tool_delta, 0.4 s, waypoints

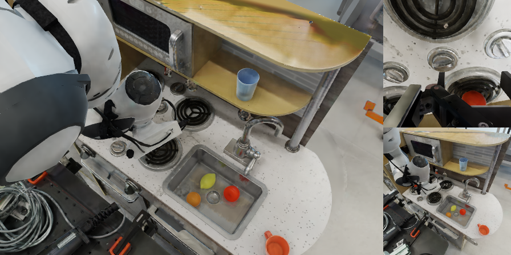R -175 783 500, -25 92 31, -81 -2 -59, 72. Camera 849, 0 84 54, 100 0 0

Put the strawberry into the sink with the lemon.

R418511508488495469499
